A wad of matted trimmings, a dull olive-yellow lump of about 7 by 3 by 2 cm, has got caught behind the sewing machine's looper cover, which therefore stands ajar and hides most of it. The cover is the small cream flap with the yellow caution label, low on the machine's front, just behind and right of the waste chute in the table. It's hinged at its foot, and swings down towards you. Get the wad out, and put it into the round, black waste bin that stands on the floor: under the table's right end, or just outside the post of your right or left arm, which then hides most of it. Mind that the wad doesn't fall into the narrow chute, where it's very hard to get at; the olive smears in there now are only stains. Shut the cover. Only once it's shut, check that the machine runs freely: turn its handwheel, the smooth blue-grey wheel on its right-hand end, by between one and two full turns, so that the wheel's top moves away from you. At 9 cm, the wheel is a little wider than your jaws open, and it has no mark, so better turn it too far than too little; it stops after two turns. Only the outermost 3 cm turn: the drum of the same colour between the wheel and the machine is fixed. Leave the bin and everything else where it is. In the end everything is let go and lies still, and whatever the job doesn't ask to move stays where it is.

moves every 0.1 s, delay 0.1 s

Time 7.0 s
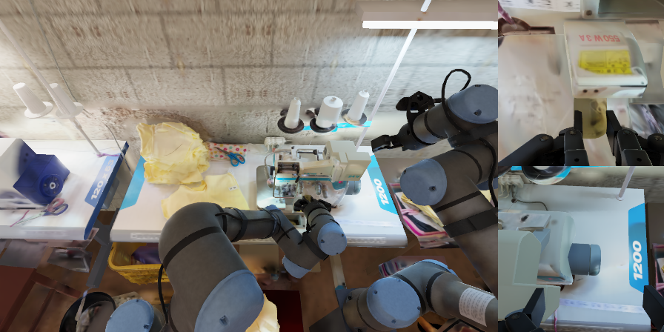C551 R603643380498589546600499505088 L554710378501561579400500502024

L501502500
hold
hold
hold
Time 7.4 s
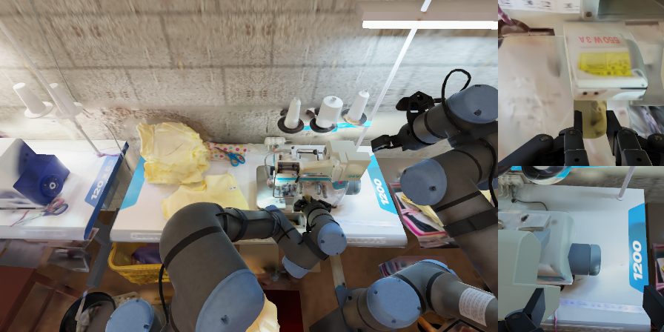C551 R603643380498589546600499505088 L554710378501562579400500502024

L500495497503501500490
L499490495507501500490
L498480490512500500490
L498475487515500500490
L497473476511500500490
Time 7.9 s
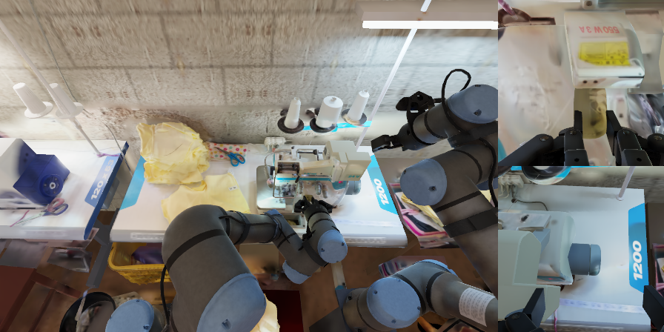C551 R603643380498589546600499505088 L554705376502553584400500502024

L495475468506500500490
L487482451493499500490
L479487440486500500490
L459497440479500500490
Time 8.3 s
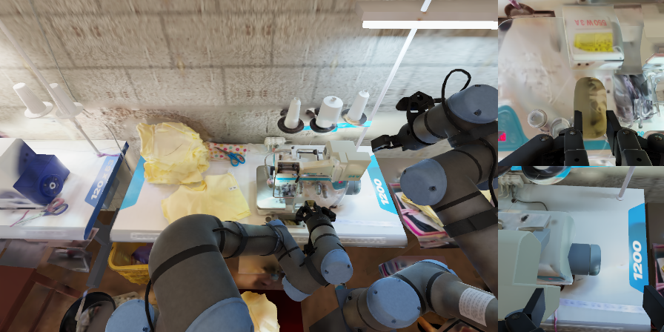C551 R603643380498589546600499505088 L550697360501554584400499502024

L446503450480500499490
L426508470482498499490
L417510484484498499490
L409511493486498500490
